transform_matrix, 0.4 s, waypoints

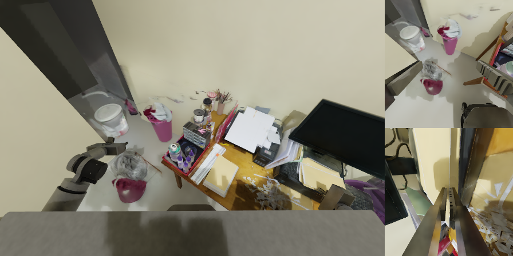R 270 -695 164, 65 -33 -68, -60 32 -73, 4. L 506 422 266, 74 1 -67, 1 -100 0, 78. Base. Camera 83 1 916, 64 -1 -77, -1 -100 1
right matrix: -0.461 -0.604 0.650 0.270 -0.887 0.321 -0.331 -0.695 -0.009 -0.730 -0.684 0.164; gripper: 0.004
left matrix: 0.674 0.007 0.739 0.506 0.004 -1.000 0.006 0.422 0.739 -0.001 -0.674 0.266; gripper: 0.078
base: 0.000 0.000 0.000

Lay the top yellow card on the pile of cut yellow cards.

right matrix: -0.461 -0.604 0.650 0.276 -0.887 0.321 -0.331 -0.697 -0.009 -0.730 -0.684 0.153; gripper: 0.000
left matrix: 0.674 0.006 0.739 0.506 0.003 -1.000 0.005 0.422 0.739 -0.001 -0.674 0.266
